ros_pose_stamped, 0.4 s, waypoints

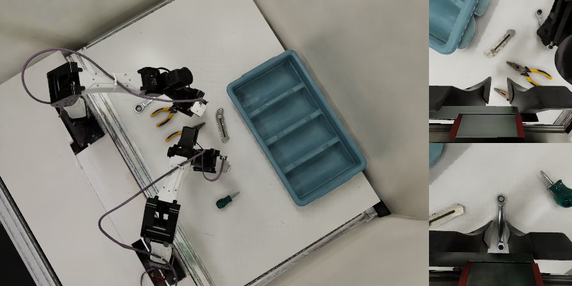R 335 -102 19, 54 -48 -70, -66 -75 0, 31. L 385 103 93, 38 -60 -71, -87 -48 -6, 42. Camera 294 -176 1340, 6 10 -99, 85 -52 0
right_pose: {position: {x: 0.3350, y: -0.1022, z: 0.0186}, orientation: {x: 0.862, y: -0.325, z: 0.364, w: 0.140}}
right_gripper: {position: 0.0309}
left_pose: {position: {x: 0.3851, y: 0.1028, z: 0.0932}, orientation: {x: 0.788, y: -0.481, z: 0.345, w: 0.169}}
left_gripper: {position: 0.0421}

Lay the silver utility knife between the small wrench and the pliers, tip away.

right_pose: {position: {x: 0.3297, y: -0.1038, z: 0.0157}, orientation: {x: 0.865, y: -0.324, z: 0.357, w: 0.143}}
right_gripper: {position: 0.0000}
left_pose: {position: {x: 0.3902, y: 0.0618, z: 0.0785}, orientation: {x: 0.687, y: -0.643, z: 0.242, w: 0.236}}
left_gripper: {position: 0.0482}
